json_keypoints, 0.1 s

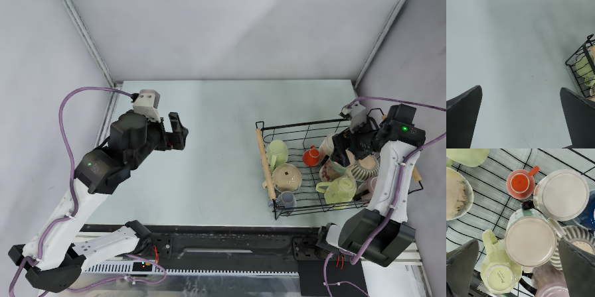R 264 -350 219, 53 37 -76, 58 -81 1, 85. L 250 171 349, 88 -28 -39, -22 -96 19, 85. Camera -174 -3 966, 51 4 -86, 2 -100 -3
{"right": {"points": [199.7, -394.6, 310.0, 233.4, -307.2, 218.6, 294.2, -392.3, 219.4]}, "left": {"points": [144.2, 203.9, 395.5, 238.5, 120.7, 359.1, 261.3, 220.9, 339.3]}}

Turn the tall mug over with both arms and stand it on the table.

{"right": {"points": [201.6, -405.1, 299.9, 228.9, -314.8, 209.2, 294.8, -396.0, 208.5]}}
